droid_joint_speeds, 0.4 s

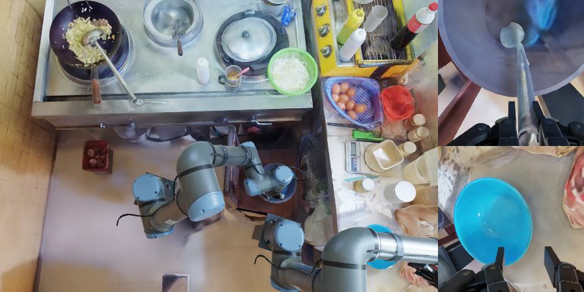R joints -168 -100 -92 -94 104 -53, 34 -789 990, 16 32 -93, -42 -83 -36, 44. L joints -144 -121 -113 -42 83 -41, 170 -212 705, -16 1 -99, -24 -97 3, 18. Camera -72 -35 2303, 24 8 -97, 31 -95 0

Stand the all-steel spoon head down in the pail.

[0.00, 0.00, 0.00, 0.00, 0.00, 0.00, 0.50, 0.00, 0.01, 0.01, -0.01, 0.00, 0.00, 0.95]
